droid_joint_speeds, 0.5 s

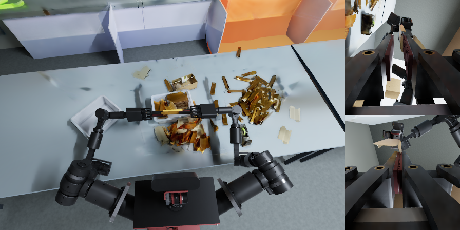R joints -77 90 122 -90 101 96 111, 462 -68 276, -1 100 1, -99 -1 13, 1. L joints 54 90 -101 -78 -93 74 -35, 473 61 248, 0 -100 -1, 27 -1 96, 12. Camera -120 15 1313, 48 -2 -88, -5 -100 0

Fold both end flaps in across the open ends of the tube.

[0.00, 0.00, 0.00, 0.00, 0.00, 0.00, 0.00, 1.00, 0.04, -0.06, -0.04, -0.11, -0.03, 0.05, 0.05, 0.96]
